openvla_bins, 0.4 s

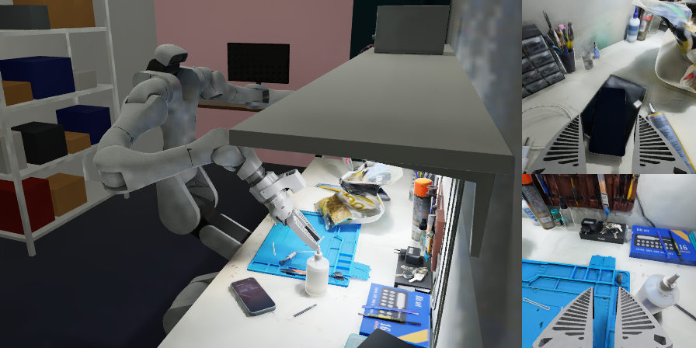R 152 190 1255, 65 74 16, -16 34 -93, 39. L 423 -31 1896, 36 89 -29, -85 18 -50, 91. Base. Camera 709, 0 -94 -34

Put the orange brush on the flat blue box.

78 151 118 130 126 146 86 128 128 128 128 128 128 194 128 128 128
